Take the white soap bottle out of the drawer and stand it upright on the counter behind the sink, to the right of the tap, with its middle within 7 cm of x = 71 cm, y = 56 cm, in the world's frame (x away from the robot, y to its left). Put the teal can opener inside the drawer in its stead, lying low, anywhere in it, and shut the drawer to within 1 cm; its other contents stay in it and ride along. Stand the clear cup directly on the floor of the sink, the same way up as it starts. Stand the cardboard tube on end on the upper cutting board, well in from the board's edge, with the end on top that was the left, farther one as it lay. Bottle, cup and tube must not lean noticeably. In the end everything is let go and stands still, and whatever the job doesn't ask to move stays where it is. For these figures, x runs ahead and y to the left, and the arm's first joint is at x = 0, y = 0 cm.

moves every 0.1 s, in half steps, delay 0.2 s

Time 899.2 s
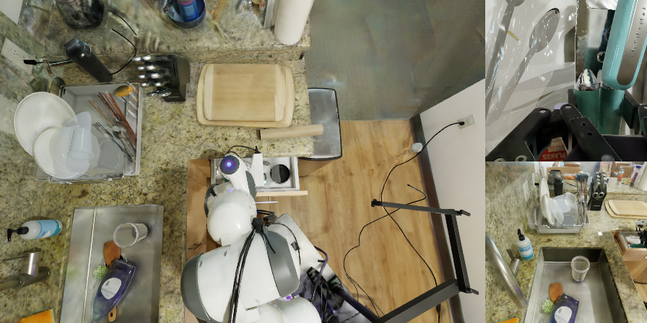C578 R501768284515599500504500400048e498610217

hold
hold
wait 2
R500500498500500500514
R500500498500500500513
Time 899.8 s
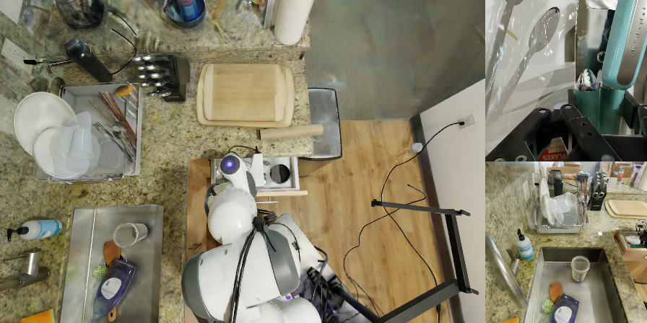C578 R501769284514599500504500400048e498611218

R500500498500500500513
R500500498500500500507
hold
hold
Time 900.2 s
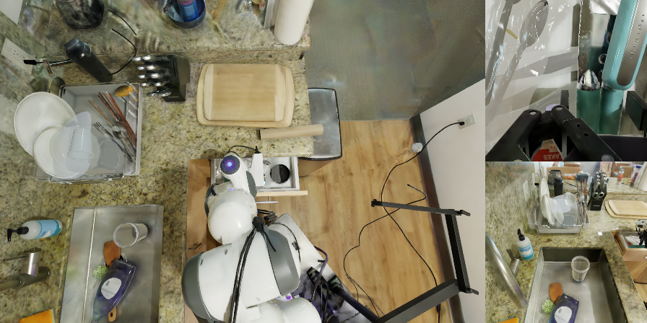C578 R500769284514599500504500400061e498611218

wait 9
R500480498
R500460498
R501426496500504500500
R503396492500510500500
R510386481500524500500
